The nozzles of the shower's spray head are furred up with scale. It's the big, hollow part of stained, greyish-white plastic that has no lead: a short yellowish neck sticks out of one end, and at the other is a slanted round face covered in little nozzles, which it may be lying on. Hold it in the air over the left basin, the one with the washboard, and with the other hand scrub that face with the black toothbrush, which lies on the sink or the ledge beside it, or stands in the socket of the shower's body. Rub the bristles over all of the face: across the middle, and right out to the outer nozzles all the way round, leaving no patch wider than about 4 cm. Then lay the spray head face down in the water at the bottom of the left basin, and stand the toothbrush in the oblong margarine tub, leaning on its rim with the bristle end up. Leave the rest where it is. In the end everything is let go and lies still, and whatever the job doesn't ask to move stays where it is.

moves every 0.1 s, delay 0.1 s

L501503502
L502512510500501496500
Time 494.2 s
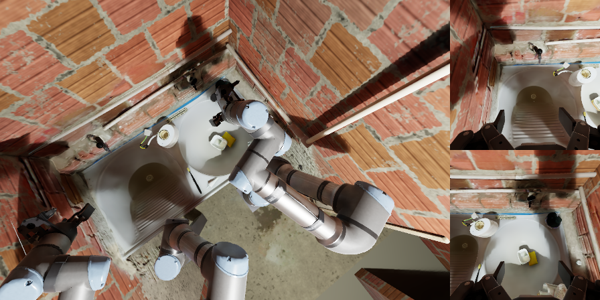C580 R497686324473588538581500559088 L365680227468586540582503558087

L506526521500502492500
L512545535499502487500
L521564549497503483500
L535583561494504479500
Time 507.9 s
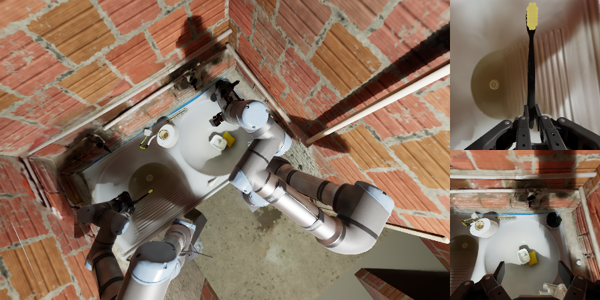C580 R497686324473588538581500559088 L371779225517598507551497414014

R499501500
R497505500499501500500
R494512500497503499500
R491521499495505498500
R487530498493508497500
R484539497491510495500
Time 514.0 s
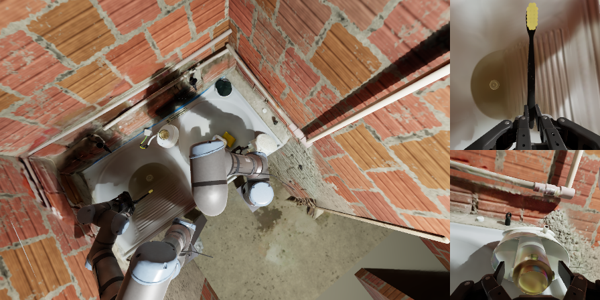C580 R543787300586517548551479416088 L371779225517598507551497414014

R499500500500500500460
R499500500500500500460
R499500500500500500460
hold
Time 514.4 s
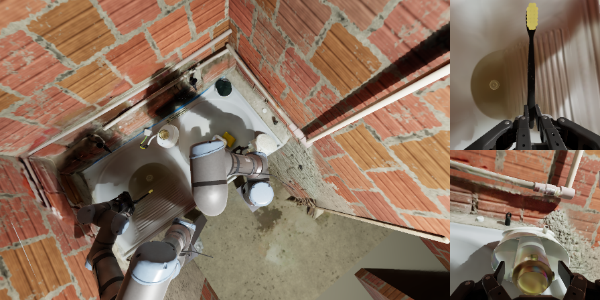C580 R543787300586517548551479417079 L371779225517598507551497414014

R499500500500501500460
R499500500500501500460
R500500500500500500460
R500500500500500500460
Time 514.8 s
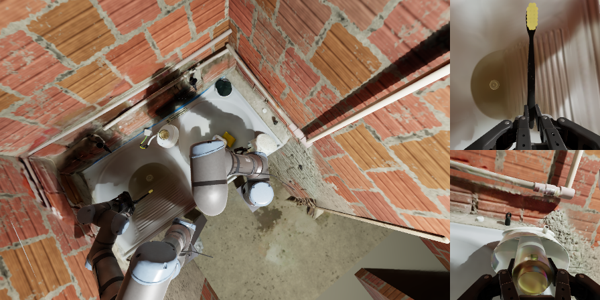C580 R543787300586517548550479416057 L371779225517598507551497414014

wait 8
R496498500
R483492500499499501490
R466481501497497502490
R449466502495495502490
R437451504494493503490
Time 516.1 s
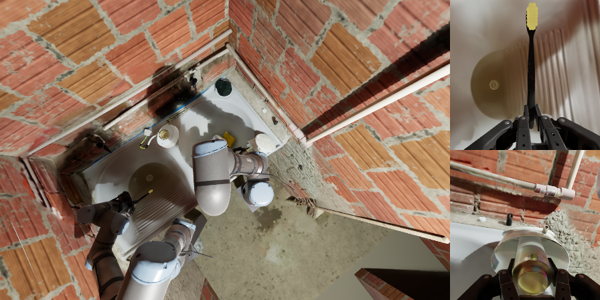C580 R540785300586518548551478417057 L371779225517598507551497414014

R433437504493492503490
R437428505493492503490
R447428505494492503490
R461439504495494502490
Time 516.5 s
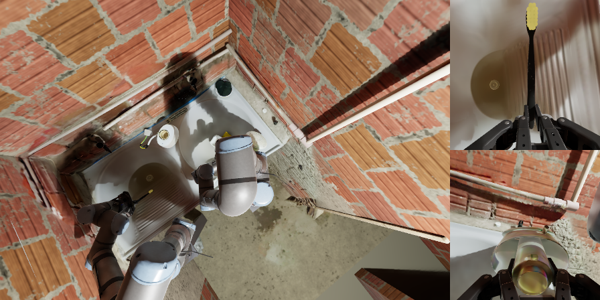C580 R524772301582523552557475422057 L371779225517598507551497414014

R475457503497496501490
R486473502498497501490
R493485501
R496493500
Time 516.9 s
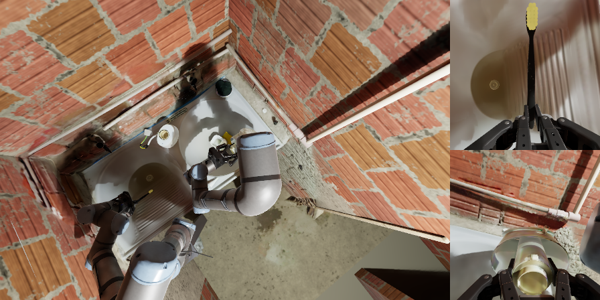C580 R517761302580526555560473425057 L371779225517598507551497414014

R498496500
R498498500
hold
hold
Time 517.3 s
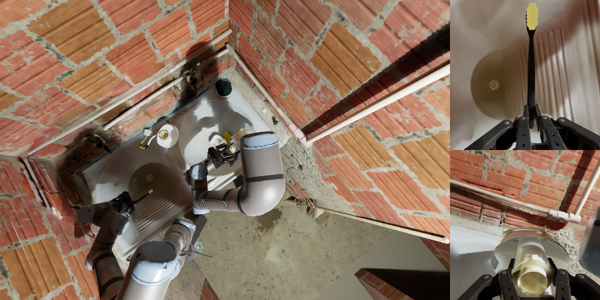C580 R516759302579526555561473425057 L371779225517598507551497414014

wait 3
R499503499500501503490
R494509496502504512490
R484517491503508526490
R470524486505514542490
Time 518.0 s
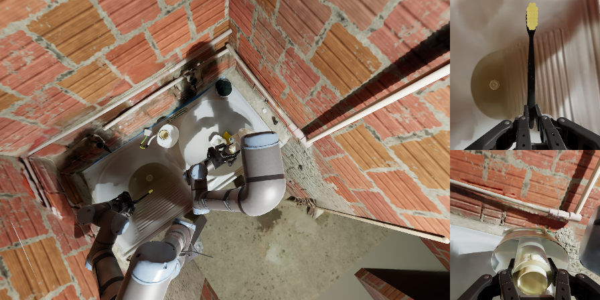C580 R516760302579529555561476425057 L371779225517598507551497414014

R453527480506520558490
R435524476505526570490
R417512473503531579490
R404495472501535583490
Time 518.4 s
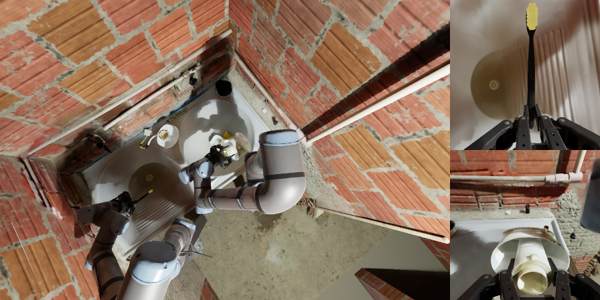C580 R506766297567558546554505416057 L371779225517598507551497414014

R397475473497536584490
R399456475494535580490
R408443479491531572490
R425439483491526561490
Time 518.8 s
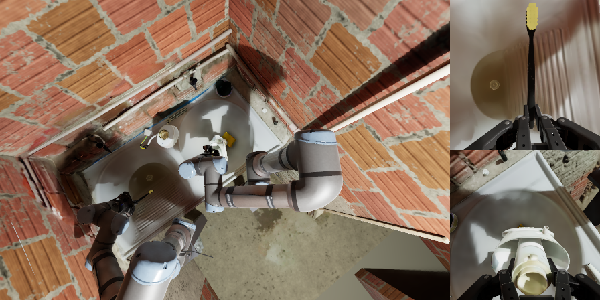C580 R482763291524591532515529406057 L371779225517598507551497414014

R445448488492519545490
R466463492494513530490
R481477496496507517490
R491488498498504509490
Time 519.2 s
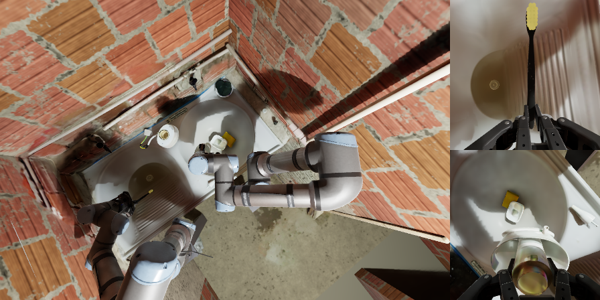C580 R467751288489596525486523404057 L371779225517598507551497414014

R496495499499502504490
R499498500
hold
hold
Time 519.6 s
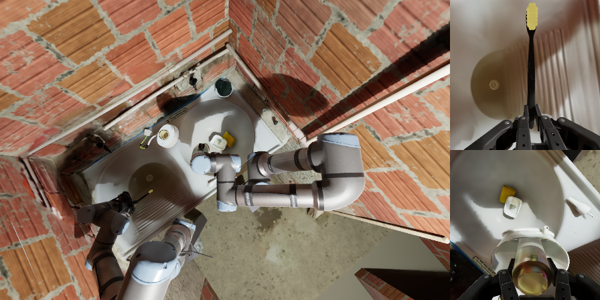C580 R465748287485596524483521404057 L371779225517598507551497414014

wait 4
R498500499
R494501499500499501490
R487502497499499503490
R478502496499498505490
R470503494498498508490
R462504492498497510490
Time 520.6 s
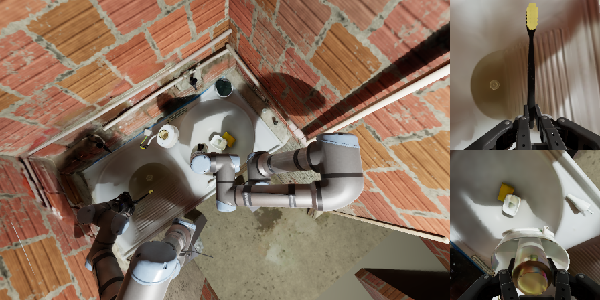C580 R463749287482596523483520404057 L371779225517598507551497414014

R455504491498497512490
R448504489497496514490
R443504487497495516490
R439504486497495517490
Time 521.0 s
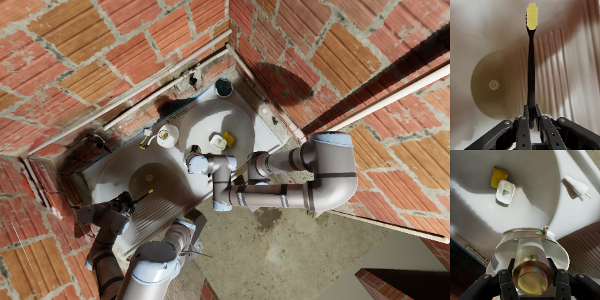C580 R454750285475594521483517403057 L371779225517598507551497414014

R437503485497494519490
R436502484497494520490
R436501483497493521490
R437500482497493522490
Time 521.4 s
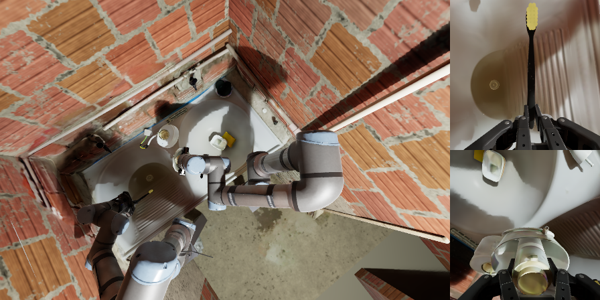C580 R440751282460590518485512402057 L371779225517598507551497414014

R440498481497493522490
R443497480497493523490
R447495480498493523490
R452494480498492523490
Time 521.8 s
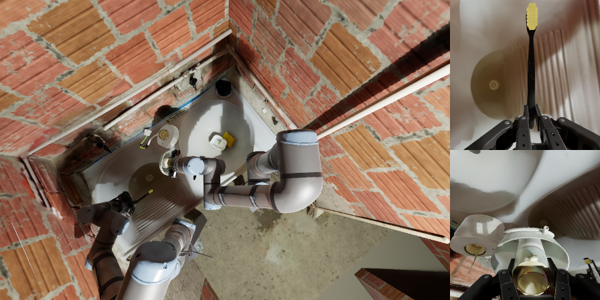C580 R423750278441580512489507401057 L371779225517598507551497414014

R457493481498492523490
R463492481498492523490
R469491482499493522490
R474490483499493521490
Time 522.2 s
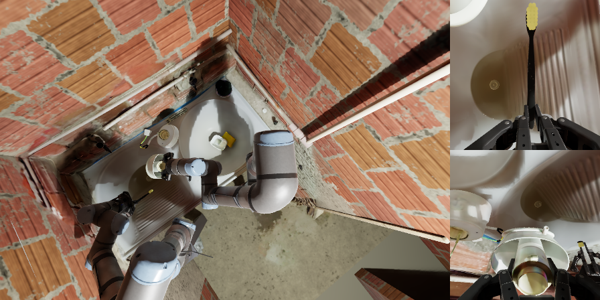C580 R412749273427568507494503400057 L371779225517598507551497414014

R479490484499493520490
R484490485500494519490
R488490486500494518490
R491491487500495516490
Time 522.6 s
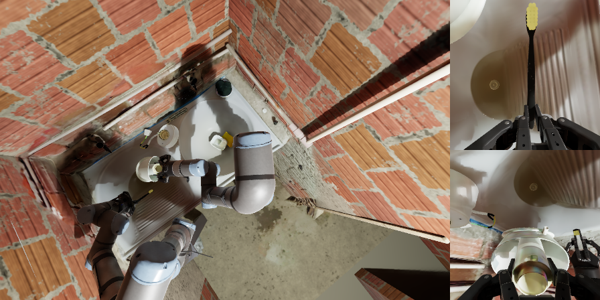C580 R407747270417556503498502400057 L371779225517598507551497414014

R494491488500495514490
R496493490500496511490
R498494492500497509490
R499496494500498506490
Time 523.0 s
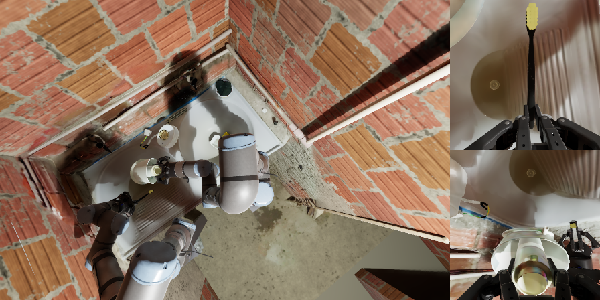C580 R405744267410543499502502400057 L371779225517598507551497414014

R499497496500499504490
R499499497
R499499498
hold
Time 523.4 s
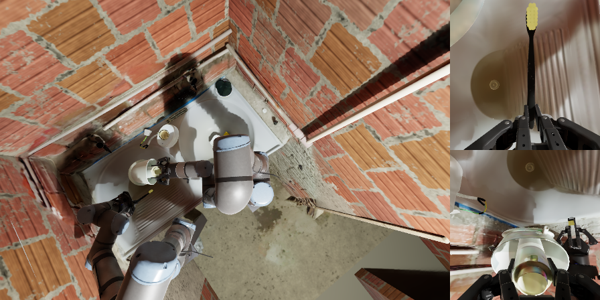C580 R405744266408540498503502400057 L371779225517598507551497414014

hold
hold
L499500502500491498490
L499499504500483497490
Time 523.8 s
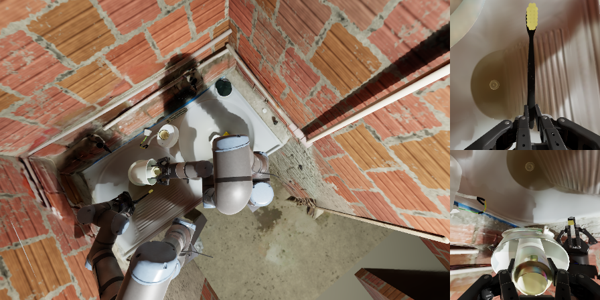C580 R405743266408539498503502400057 L371779225517598507551497414014

L500499507500475496490
L501498510500470495490
L504498513499468495490
L507498515498467495490
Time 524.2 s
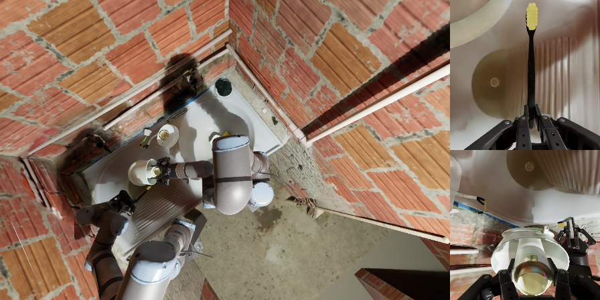C580 R405743266408539498503502400057 L371779226518598510566495425014

L509498517497466494490
L511498519497466494490
L512497520498468493490
L513497520498470493490
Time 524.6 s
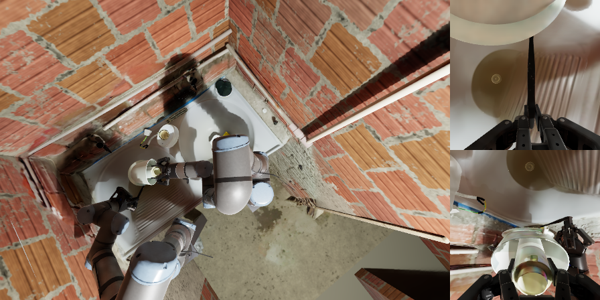C580 R404743266408539498503502400057 L373778230520597513584490446014

L513497519498474494490
L514498518499480495490
L515498518499485496490
L516498517499489496490
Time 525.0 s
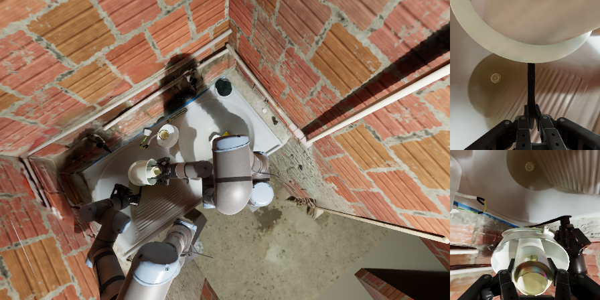C580 R404744266408539498503502400057 L377778235521596516593485466014

L517498517500491496490
L515499514500493497490
L511499510501503499490
L508500506503513502490
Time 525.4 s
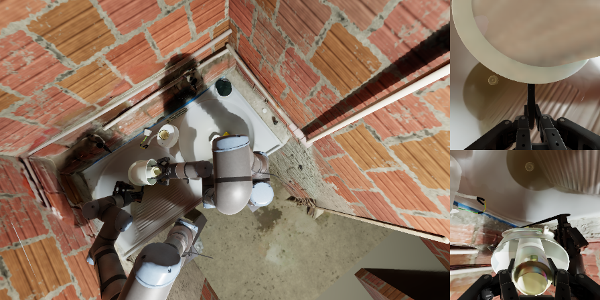C580 R404743266408539498503502400057 L380777239523596517595482474014

L500501499504520504490
L493501493505523505490
L489501490505523505490
L485501487504519505490
